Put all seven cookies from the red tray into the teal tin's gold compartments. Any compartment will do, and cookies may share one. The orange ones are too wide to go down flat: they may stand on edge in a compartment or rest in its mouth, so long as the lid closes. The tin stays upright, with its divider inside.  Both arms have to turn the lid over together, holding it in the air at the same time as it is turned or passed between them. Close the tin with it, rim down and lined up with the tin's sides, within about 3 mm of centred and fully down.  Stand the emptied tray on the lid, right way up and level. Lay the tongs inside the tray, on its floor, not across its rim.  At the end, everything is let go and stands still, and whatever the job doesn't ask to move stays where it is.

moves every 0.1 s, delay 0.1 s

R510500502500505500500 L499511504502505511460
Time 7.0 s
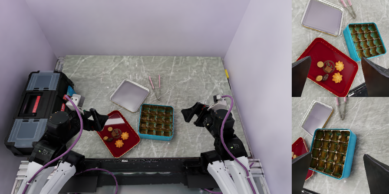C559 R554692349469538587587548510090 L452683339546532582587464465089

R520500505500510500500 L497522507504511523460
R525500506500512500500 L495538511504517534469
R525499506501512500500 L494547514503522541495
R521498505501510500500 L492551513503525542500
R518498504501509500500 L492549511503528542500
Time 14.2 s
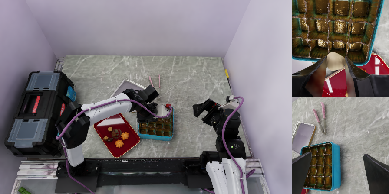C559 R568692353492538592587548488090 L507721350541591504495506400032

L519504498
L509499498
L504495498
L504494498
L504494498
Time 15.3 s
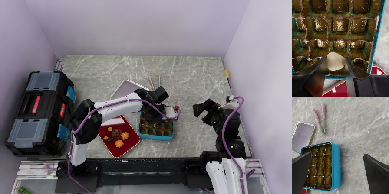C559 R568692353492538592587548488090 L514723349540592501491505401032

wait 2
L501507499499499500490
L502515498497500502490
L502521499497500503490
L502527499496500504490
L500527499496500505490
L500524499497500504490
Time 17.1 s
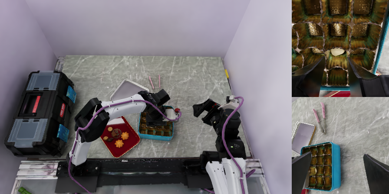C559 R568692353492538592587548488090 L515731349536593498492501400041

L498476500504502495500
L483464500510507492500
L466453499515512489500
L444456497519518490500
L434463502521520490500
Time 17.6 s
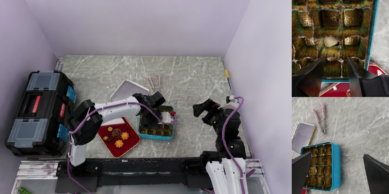C559 R568692353492538592587548488090 L508728345538593499486505401041

L427479502520521493500
L424491499519522497500
L426496496517522498500
L427496495516521498500
L436509497507514500500
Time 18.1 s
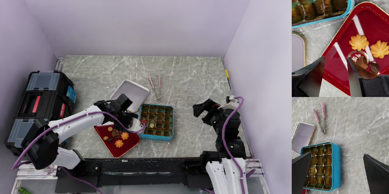C559 R568692353492538592587548488090 L477723343544589509469525408041

L443523496497507505500
L462531496490503507500
L475532494487500507500
L488519494491501504500
L494507495495502501500
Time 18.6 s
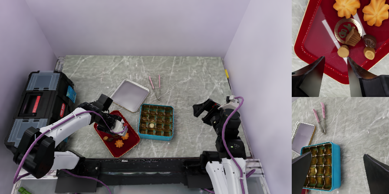C559 R568692353492538592587548488090 L459731343540592504465519408041

L497500496
L497499497
L497499497
L497499497
L497499497
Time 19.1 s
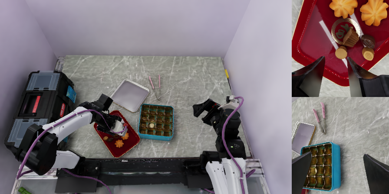C559 R568692353492538592587548488090 L459732343540592502464518408041

L498499497
L498499497
L499499498
hold
hold
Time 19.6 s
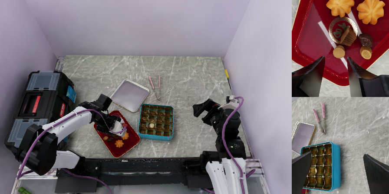C559 R568692353492538592587548488090 L458732342540592501464516408041

hold
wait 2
L501508502496499503500
L501517504492500505500
L501523504489500507500
L503522506490500506500
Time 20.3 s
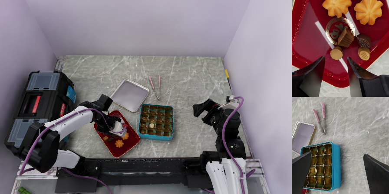C559 R568692353492538592587548488090 L458735341537593496463510408041

L503513507494500504500
L502508506497500503500
L503503506
L503501507
L503499508
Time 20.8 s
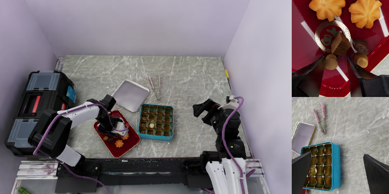C559 R568692353492538592587548488090 L457741340532594486463499407041

L503499508
L503499508
L503499508
L503499507
L502499505
L500500502
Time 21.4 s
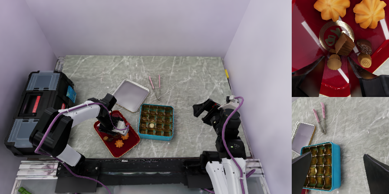C559 R568692353492538592587548488090 L458741341533594487463500407041

L499500501
hold
hold
L499500501500500500460
L500500501500499500460
L500500500500500500475
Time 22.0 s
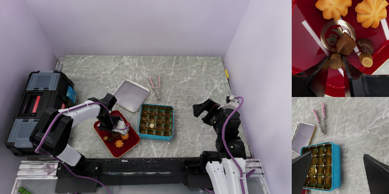C559 R568692353492538592587548488090 L458741342532594487463500407024

L501500500500500500478
L500500500500500500478
L500500500500500500478
L499489498502500499490
L497477495505500498490
L498455496511497495490
L499437497516495492490
L520439501512488491490
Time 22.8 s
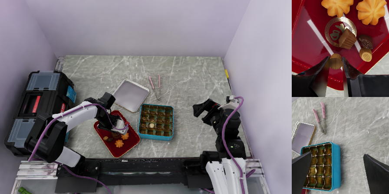C559 R568692353492538592587548488090 L458734343535593495464509407023

L540449505506483492490
L560473506496480494490
L567490507490477496490
L571497511489476497490
L573497515490476497490
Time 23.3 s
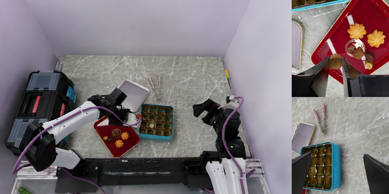C559 R568692353492538592587548488090 L477719344542591505478515404023

L569501516493483497490
L563507514495489498490
L546512510497495500490
L533512508498499501490
L518506506
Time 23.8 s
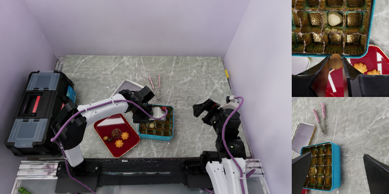C559 R568692353492538592587548488090 L501723348540592501491505401023

L509499505
L504496503
L503495503
L503495503
L503495503
L503496503
L502496503
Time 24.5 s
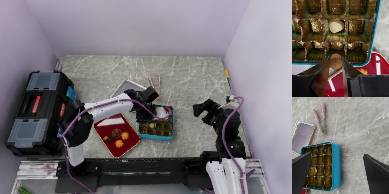C559 R568692353492538592587548488090 L504724349539592500491504400023

L502497502
L502497502
L501498501
L501498501
L500498500
hold
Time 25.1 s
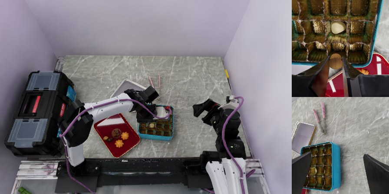C559 R568692353492538592587548488090 L505724349540592501491505401023

hold
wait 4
L501506501499500501490
L502515503498500503490
L502522503497500504490
L503528503496500505490
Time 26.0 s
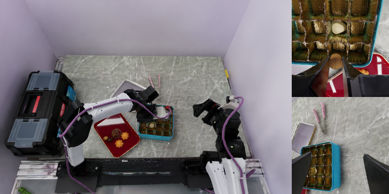C559 R568692353492538592587548488090 L505723349541591501491505401023

L500530501495500506490
L498528499495500506490
L498520499496500505490
L499515500497500503490
L499513500498500503514
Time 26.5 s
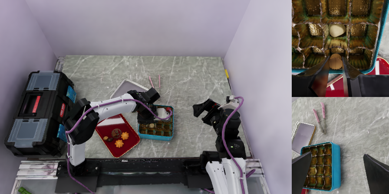C559 R568692353492538592587548488090 L505729350537593499491502400023

L499513500498500503509
L499513500498500503508
L499513500498500503500
L499511500498500503500
L499507500
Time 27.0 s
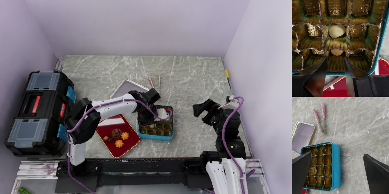C559 R568692353492538592587548488090 L505731349536593498491501400031

hold
L499487500502500497500
L500476500504499495500
L494457500507494490500
L489440499510489486500
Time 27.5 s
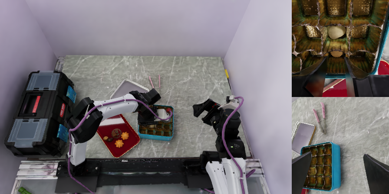C559 R568692353492538592587548488090 L505731350536593498492501400031

L465448492509476486512
L444467487506465488512
L425491481501458492508
L420503481499456494500
L424509482498457495500
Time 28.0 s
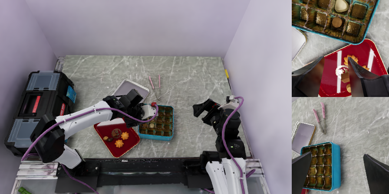C559 R568692353492538592587548488090 L488716344545587519522510403043

L428513483497459496500
L445529488493468503500
L459545491488477510500
L474549493485487513500
L481546493486492513500
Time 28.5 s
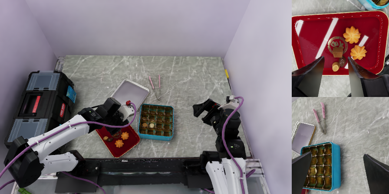C559 R568692353492538592587548488090 L468722339535588531558505419043

L487528495491495508500
L493512498497497503500
L494506499
L494505499
L494505499
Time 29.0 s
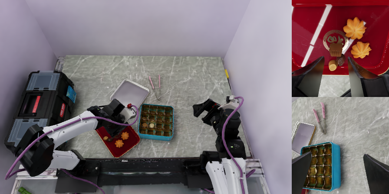C559 R568692353492538592587548488090 L465730337526594523561502420043

L494505499
L495505498
L495505498
L497503498
hold
hold
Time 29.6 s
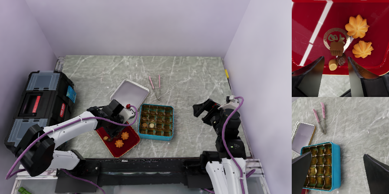C559 R568692353492538592587548488090 L463732337525594522562502422043

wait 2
L502508502497500503500
L503517505493499506500
L503524504491500508500
L504523505491500508500
L505513506495500505500
L506506506497500502500
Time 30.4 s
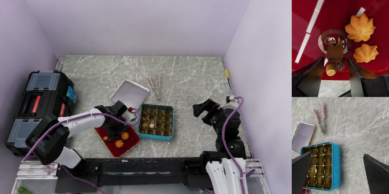C559 R568692353492538592587548488090 L462740336515598512562500422043

L506501506
L505499505
L505497505
L505497505
L505497505
L505497505
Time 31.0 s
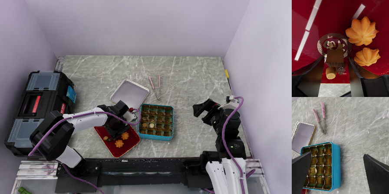C559 R568692353492538592587548488090 L462741336514598510562500422043

L504497504
L502499502
hold
L499501498
hold
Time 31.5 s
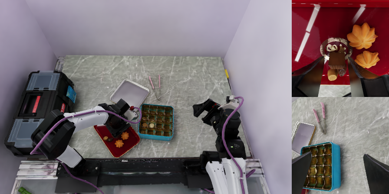C559 R568692353492538592587548488090 L464741338515598511563500422043

hold
hold
L500500500500500501460
L500500500500500501460
L500500500500500500472
L500500499500500500474
